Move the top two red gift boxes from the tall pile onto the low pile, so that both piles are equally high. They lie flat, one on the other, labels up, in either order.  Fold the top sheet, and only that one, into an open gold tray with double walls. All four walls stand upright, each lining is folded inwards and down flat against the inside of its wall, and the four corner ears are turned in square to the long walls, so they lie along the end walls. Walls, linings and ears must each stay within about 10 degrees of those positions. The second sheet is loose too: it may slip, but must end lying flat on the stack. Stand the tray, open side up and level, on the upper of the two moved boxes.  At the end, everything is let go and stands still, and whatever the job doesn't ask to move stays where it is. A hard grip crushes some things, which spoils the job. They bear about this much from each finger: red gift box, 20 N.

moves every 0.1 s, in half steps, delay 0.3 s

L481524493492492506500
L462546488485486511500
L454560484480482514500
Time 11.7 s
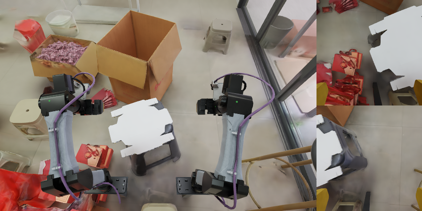C557 R558657348499587549600501501093 L421660349500588547600499503093

L442562483479476517500
L436562484481474520500
L437560486481474520500
L434562485480474522500
L432564485478474521500
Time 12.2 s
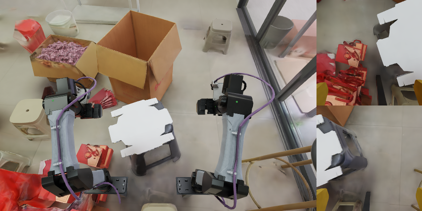C557 R558657348499587549600501501093 L415670346491593536599506510093

L434562485478474521500
L432566483478472521500
L432566483478472523500
L435562480478474521500
L433564479478474523500
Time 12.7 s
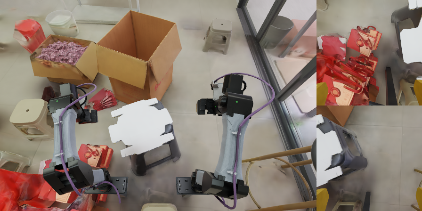C557 R558657348499587549600501501093 L406682344479595522596517521093

L431564479478472523500
L436560478478474523500
L434562477476474523500
L436560476476474523500
L438558474476474523500
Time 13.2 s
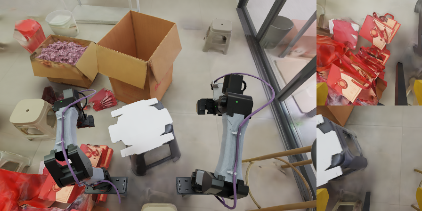C557 R558657348499587549600501501093 L396695341467594504590530531093

L453540476483480518500
L460532478485484517500
L462526478485484517500
L465530477484486515500
L469530476483486512500
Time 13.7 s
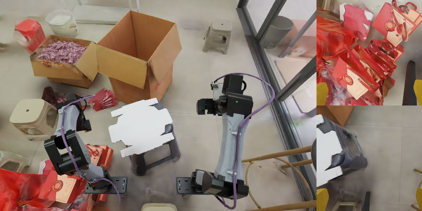C557 R558657348499587549600501501093 L387706339459590489583542537093

L473524475483488510500
L477518476485488511500
L479516476485490509500
L479516476487490509500
L480518474485490509500
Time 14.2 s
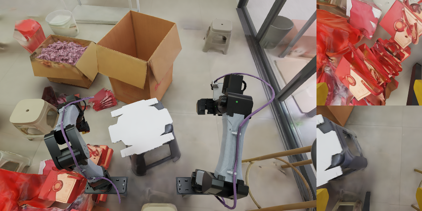C557 R558657348499587549600501501093 L382711338455587482578549540093

L482516475486492507500
L487512476486492507500
L491508477488494505500
L493506478488494505500
L493504478489496503500
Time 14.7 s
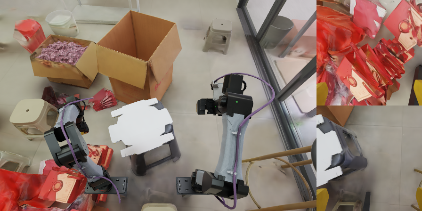C557 R558657348499587549600501501093 L380713338453586479575552541093

L493504478489496503500
L495504478489496501500
L499504481491498502500
L501502486494500500500
L502500490
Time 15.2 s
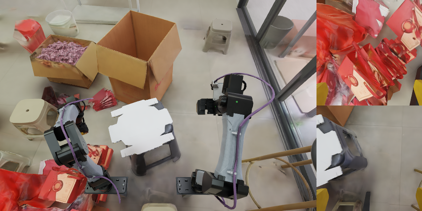C557 R558657348499587549600501501093 L378713337451584477573554542093

L503498495
L503498497
hold
hold
hold
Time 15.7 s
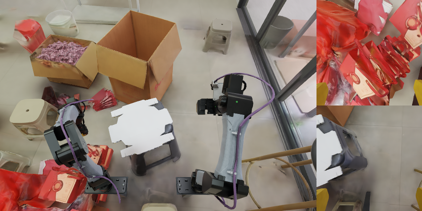C557 R558657348499587549600501501093 L378714335451583474573556541093

hold
L498526491495502511500
L494554482488504522500
L492564483489504526500
L483570496493506535500
L476572506498508541500
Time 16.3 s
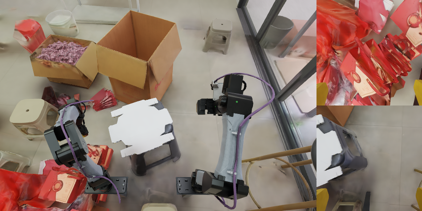C557 R558657348499587549600501501093 L379717331449581469572559537093

L475566508500508541500
L473568508499506543500
L473566510501508546500
L475562510501506544500
L476564506501508544500
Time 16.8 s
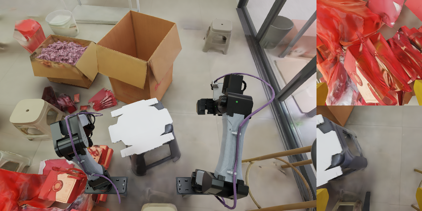C557 R558657348499587549600501501093 L378733325436567462563574524093

L474564506503508546500
L476560504503508544500
L473562501503508544500
L468558504505508545500
L466556504503508544500
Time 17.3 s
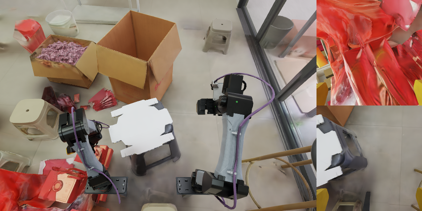C557 R558657348499587549600501501093 L376747321423550460549586514093

L473534508504508534500
L471524509507506531495
L470518511507506529495
L474524506503504528500
L477522500500504523500
